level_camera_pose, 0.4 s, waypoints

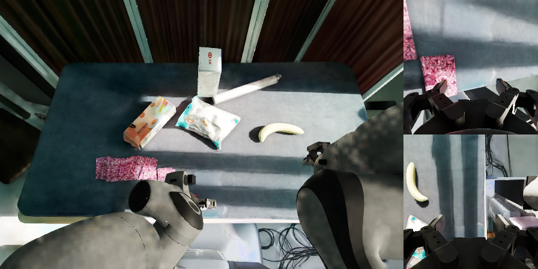R 256 536 110, 1 100 2, -5 2 -100, 85. L -6 803 80, 42 91 2, 91 -42 1, 85. Camera 850, 0 91 40, 100 1 0
R564634278501600502495502400085 L498701270542591502591458501085

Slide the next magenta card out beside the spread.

L488699283543590502590457502085
